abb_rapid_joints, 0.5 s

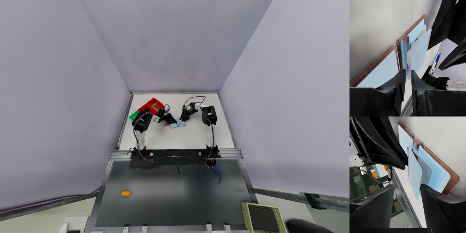R joints 13 135 95 -52 -64 -1, 346 -65 45, -23 88 -43, 7 -42 -90, 44. L joints -25 120 56 19 45 -57, 330 -3 24, 17 -85 -49, 12 -48 87, 11. Camera -162 13 954, 51 -1 -86, -1 -100 0
T_ROB_R: MoveAbsJ [12.8,135.4,94.6,-51.6,-64.5,-0.7], vmax, fine, tool0;
T_ROB_R: g_MoveTo 44.0;
T_ROB_L: MoveAbsJ [-25.4,119.6,56.4,19.4,44.7,-57.3], vmax, fine, tool0;
T_ROB_L: g_MoveTo 10.7;

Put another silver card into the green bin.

T_ROB_R: MoveAbsJ [13.5,137.1,93.7,-48.0,-59.8,-1.3], vmax, fine, tool0;
T_ROB_R: g_MoveTo 44.5;
T_ROB_L: MoveAbsJ [-25.5,115.9,57.6,10.7,40.5,-55.4], vmax, fine, tool0;
T_ROB_L: g_MoveTo 11.0;
